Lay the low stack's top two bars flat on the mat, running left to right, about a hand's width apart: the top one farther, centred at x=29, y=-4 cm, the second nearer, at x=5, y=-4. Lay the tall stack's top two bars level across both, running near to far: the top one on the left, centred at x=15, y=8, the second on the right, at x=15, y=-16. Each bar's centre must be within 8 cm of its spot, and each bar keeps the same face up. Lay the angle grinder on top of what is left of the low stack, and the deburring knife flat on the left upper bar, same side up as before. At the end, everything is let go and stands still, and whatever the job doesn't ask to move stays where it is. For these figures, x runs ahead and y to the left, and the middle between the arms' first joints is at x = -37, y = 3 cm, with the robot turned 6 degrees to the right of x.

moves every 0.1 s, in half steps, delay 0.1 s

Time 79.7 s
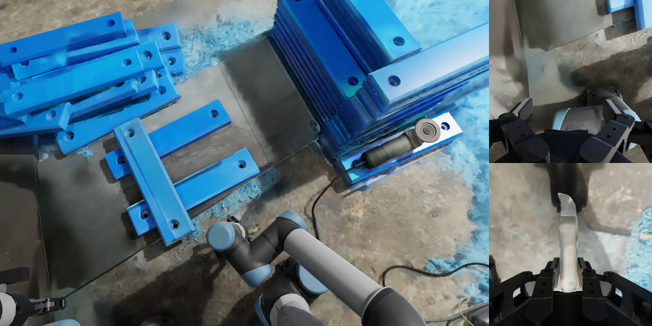C571 R503794288524596514448501585022 L382716235501600497598500519085

R498496502
R498498502
R498498502
hold
R493486504
R487472507
R472438512
R461414517
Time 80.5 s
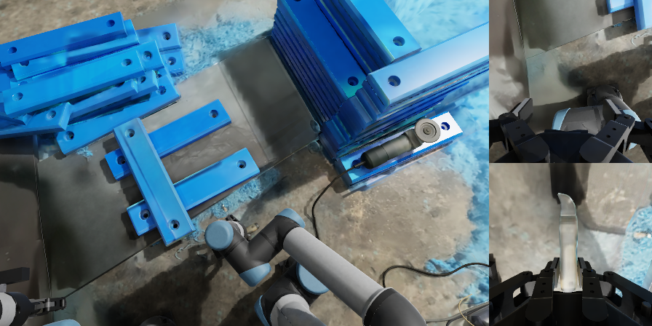C571 R502791289524596514448501585022 L382716235501600497598500519085

R434396527500512502490
R417396534500524502490
R402428540500546500490
R400460538500560500490
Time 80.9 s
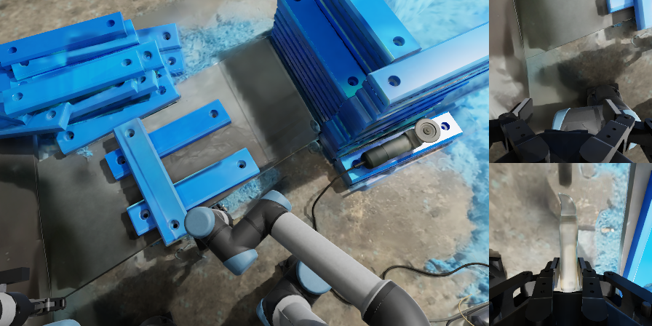C571 R489772294525596512457500590022 L382716235501600497598500519085

R396490539500574500490
R393496542500578500490
R391502542498580500490
R389504543498582500490
